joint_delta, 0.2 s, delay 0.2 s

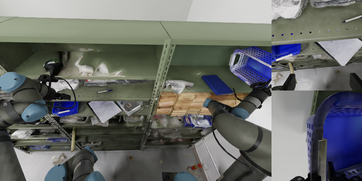R joints -121 -116 -96 59 71 -202, 488 -895 934, 57 -71 41, 82 54 -19, 13. L joints -46 -53 -110 -86 71 41, 373 406 811, 49 -1 -87, -1 -100 0, 88. Camera -61 -56 1361, 70 0 -72, 4 -100 3

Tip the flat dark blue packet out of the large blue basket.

R430562471357543575487
